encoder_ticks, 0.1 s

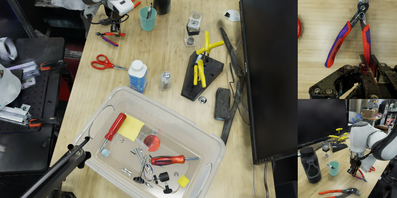R joints 24 24 7 -134 -6 158 42, 428 265 27, -3 -1 -100, 14 99 -2, 13. Camera 517 -466 815, 3 45 -89, 100 -6 0
2323,2321,2124,522,1976,3843,2529,13

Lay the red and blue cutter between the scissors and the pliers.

2324,2351,2123,545,1976,3864,2532,0
